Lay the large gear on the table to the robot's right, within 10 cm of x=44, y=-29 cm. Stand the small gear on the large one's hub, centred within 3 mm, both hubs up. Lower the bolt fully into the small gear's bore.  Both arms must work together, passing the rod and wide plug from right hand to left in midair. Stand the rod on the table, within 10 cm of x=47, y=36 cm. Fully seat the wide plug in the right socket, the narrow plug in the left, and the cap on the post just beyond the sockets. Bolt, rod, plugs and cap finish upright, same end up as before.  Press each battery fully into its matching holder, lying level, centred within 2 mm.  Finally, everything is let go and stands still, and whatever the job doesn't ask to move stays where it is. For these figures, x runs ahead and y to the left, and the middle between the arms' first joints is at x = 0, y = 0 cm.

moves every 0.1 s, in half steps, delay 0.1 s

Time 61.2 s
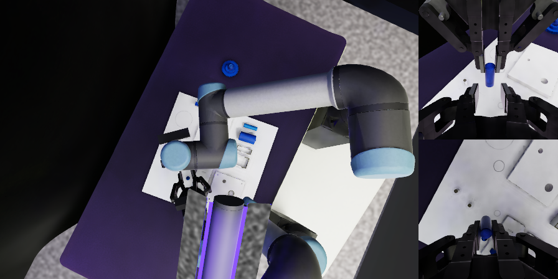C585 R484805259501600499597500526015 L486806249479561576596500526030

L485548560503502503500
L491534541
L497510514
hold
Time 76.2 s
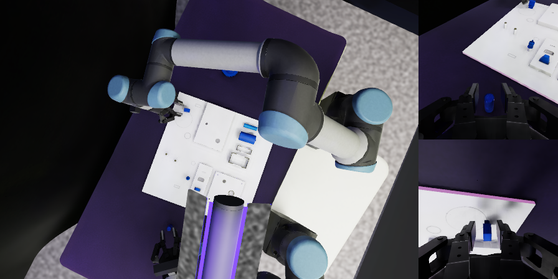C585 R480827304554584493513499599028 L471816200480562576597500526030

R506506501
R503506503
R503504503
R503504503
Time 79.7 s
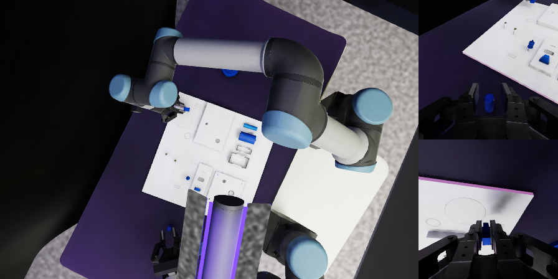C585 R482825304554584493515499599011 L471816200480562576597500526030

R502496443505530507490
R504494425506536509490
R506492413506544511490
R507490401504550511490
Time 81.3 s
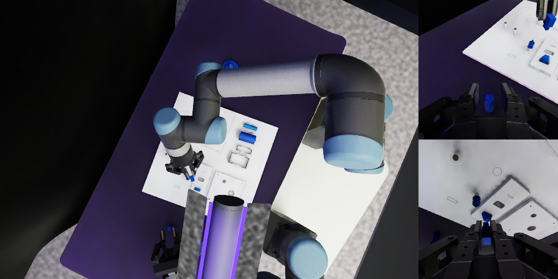C585 R490813247518584450594501535011 L471816200480562576597500526030

R504500493
hold
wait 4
L502500509497500497500
L507496532490502492500
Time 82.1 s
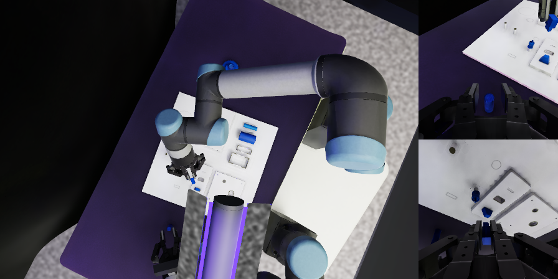C585 R490812245518584448594501534011 L471816200480562576597499526030

L517490565481504484500
L529482592472504478500
L545476608464502476500
L556470610457500481500
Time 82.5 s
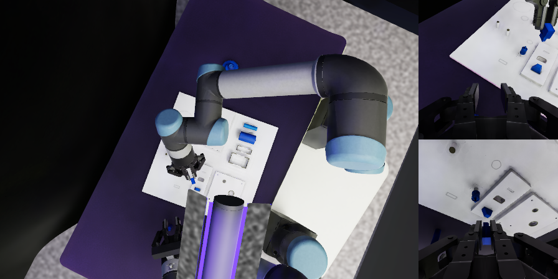C585 R490812245518584448594501534011 L475814211488573567597493525030

L566464604456498487500
L569462590458494495500
L568460574465492501500
L560464556472492506500
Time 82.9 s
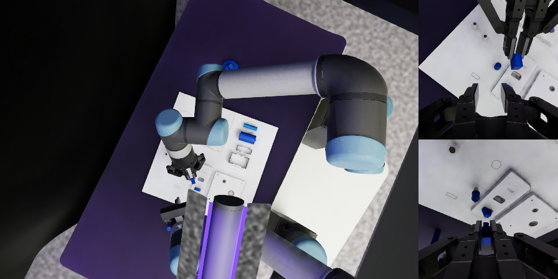C585 R490812245518584448594501534011 L486807229493589546596493529030

L547468539480494508500
L528480522487496505500
L512492509493498503500
hold
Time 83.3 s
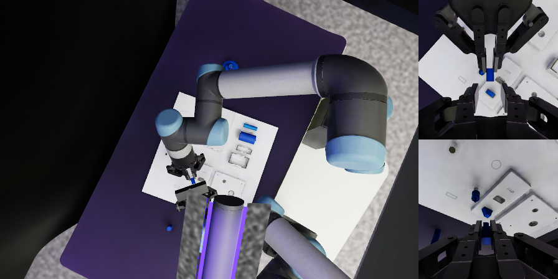C585 R490812245518584448594501534011 L494802236488593534594500533030

hold
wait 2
L498518508
L494548519
L493562523
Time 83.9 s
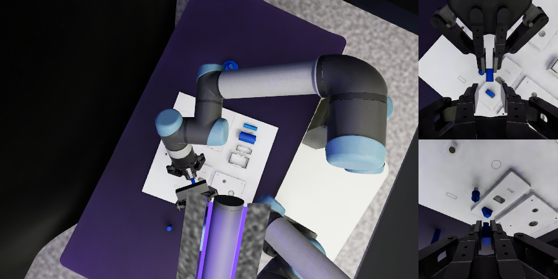C585 R490812245518584448594501534011 L493805238488593534594500533030

L495542515
L499514504
hold
hold
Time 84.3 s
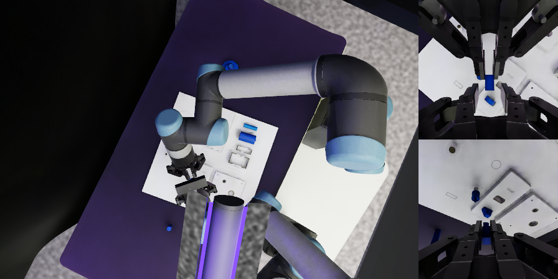C585 R490812245518584448594501534011 L493810239488593534594500533030

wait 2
L500502500500500500470
L500502500500500500470
L500500500500500500472
L500500500500500500487
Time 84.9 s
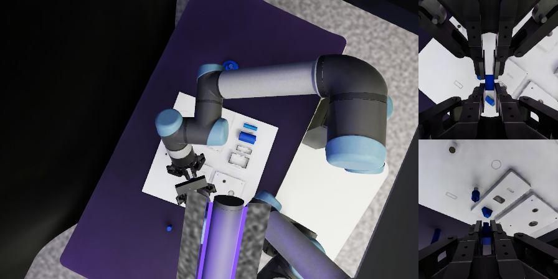C585 R491812245518584448594501534011 L493810239488593534594500533012

L500500500500500500490
L500500500502500500490
L500500500500500500490
hold
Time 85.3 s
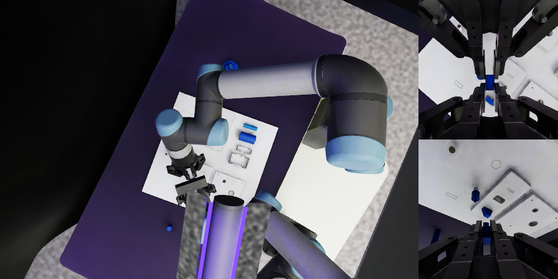C585 R491812245518584448594501534011 L493810239488593534594500533011

hold
hold
hold
R500500500500500500517
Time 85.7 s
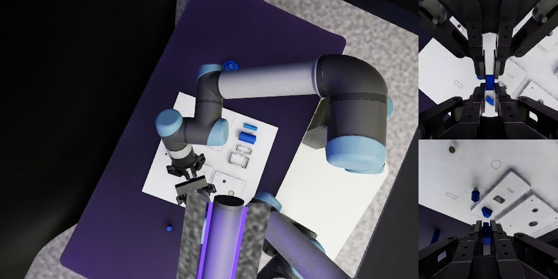C585 R491812245518584448594501534011 L493810239488593534594500533011

R500500500500500500517
R500500500500500500517
R500500502500500500510
R498490508500500500515
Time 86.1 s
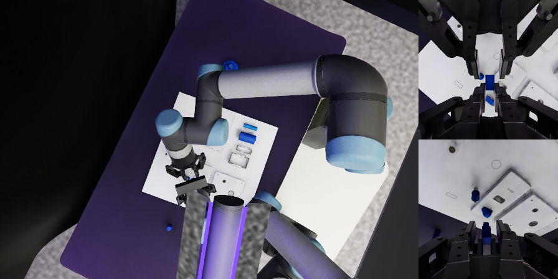C585 R491812245518584448594501534028 L493810239488593534594500533011

R495480513500500500515
R494472517502500500514
R492470519
R492468521
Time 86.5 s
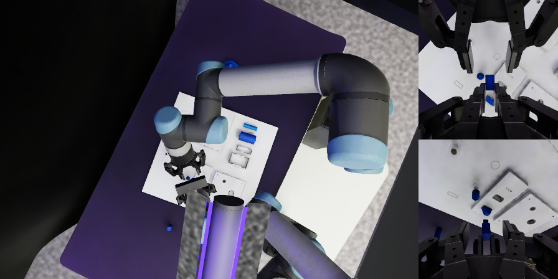C585 R490809247518584449594500534043 L493810239488593534594500533011

R492476517
R496486509
R499494504
R499496504
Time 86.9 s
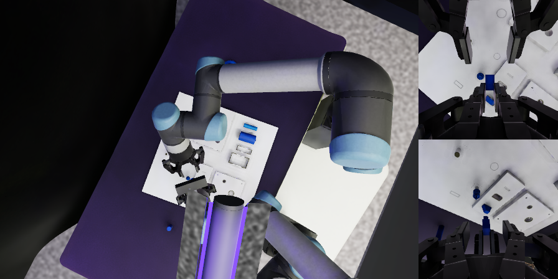C585 R489806249518584449594500534043 L493810239488593534594500533011

R499496504
R497498503
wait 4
R507502504502496502500
R525508516504488509500
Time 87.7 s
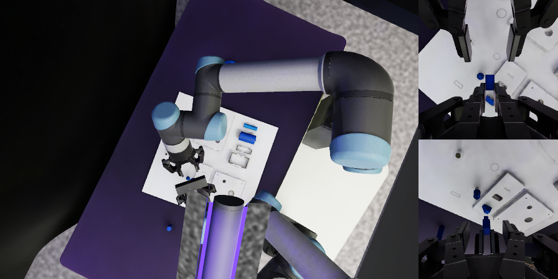C585 R489806249518584449594501534043 L493810239488593534594500533011

R551516531510474519500
R576524547517460528500
R598530558524450534500
R613534567527442536500
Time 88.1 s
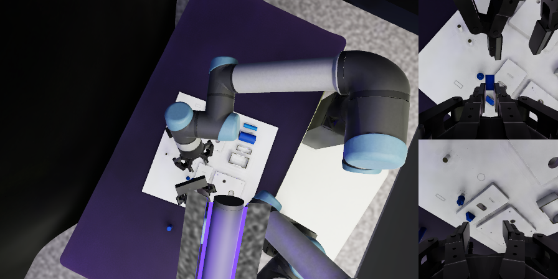C585 R501809256515591461584510554043 L493810239488593534594500533011

R623536573531438535500
R625536576532434531500
R625534574533438526500
R616532568532442521500
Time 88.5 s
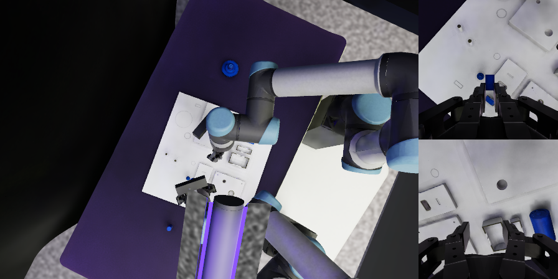C585 R524816270506598484553510584043 L493810239488593534594500533011

R602528559529452516500
R578522545522462511500
R549514529513476505500
R522506511506490501500
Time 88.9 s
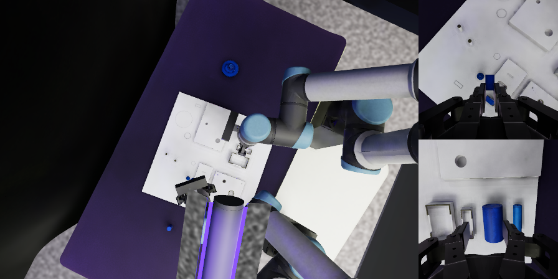C585 R539820278501600500530500595043 L493810239488593534594500533011

R508502502
hold
hold
hold
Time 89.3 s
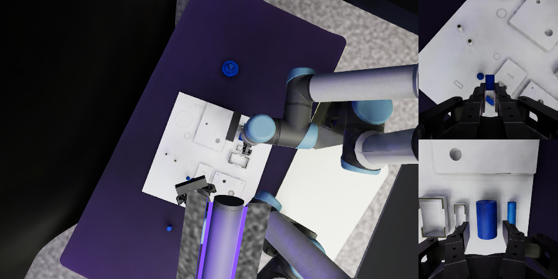C585 R540820279500600501529499596043 L493810239488593534594500533011

hold
L500502500
L502504502500494498490
L505510503498488498490
L509516504497478495490
L514522503495474495490
L514524503493468494490
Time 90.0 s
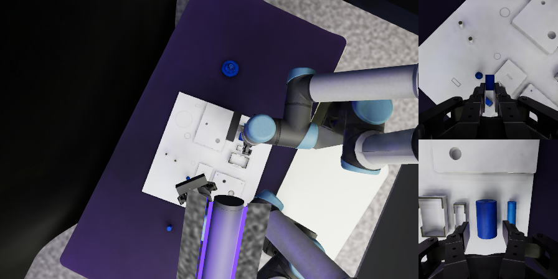C585 R540820279501600501529499596043 L494812240487594532591499541011

L516526503493464496490
L515528505495458497490
L516528503496456499490
L516526503496456499490
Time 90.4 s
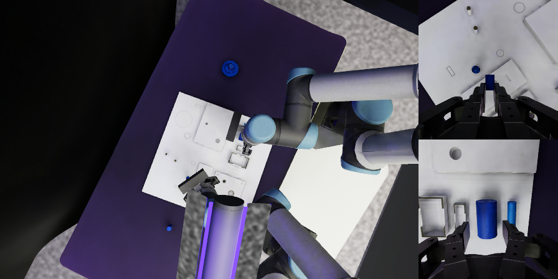C585 R540820279500600501529499596043 L496817241482595524577499564011

L514524503498456502490
L514522503500456502490
L512520502501458504490
L512518502501460504490
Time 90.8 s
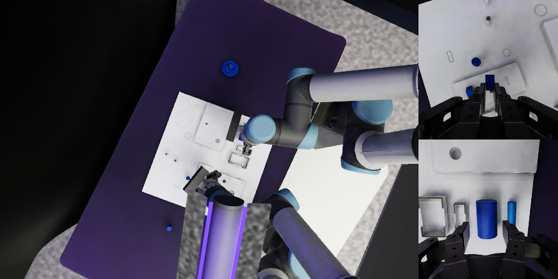C585 R540820279500600501529499596043 L499821241475595518557500582011

L510514502503464505490
L508512502503468505490
L506508499503476505490
L504506501503482505490
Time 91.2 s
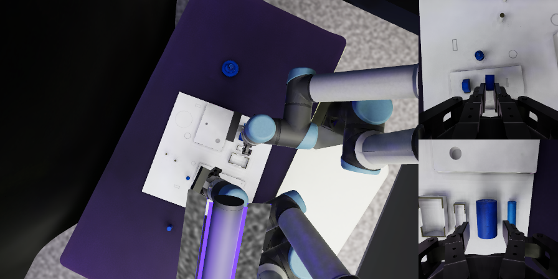C585 R540820279501600501529499596043 L500823242469594514539500592011

L502504498502488502490
L500502500502494502490
hold
hold
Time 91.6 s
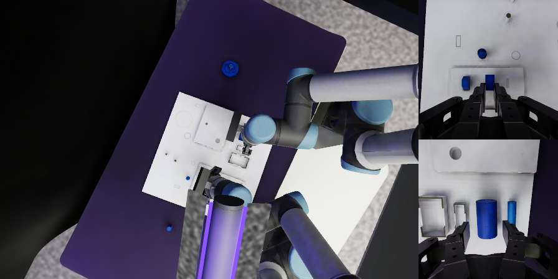C585 R540820279501600501529499596043 L500824242467593513534499594011

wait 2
L502502500
L502506500
L502508500
L500508498
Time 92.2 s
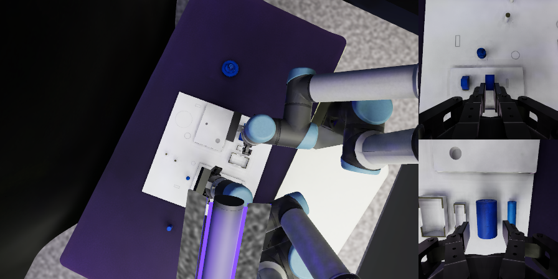C585 R540820279501600501529499596043 L501824242467593513535499594011

L500506498
L500506498
L500506498
L500506498
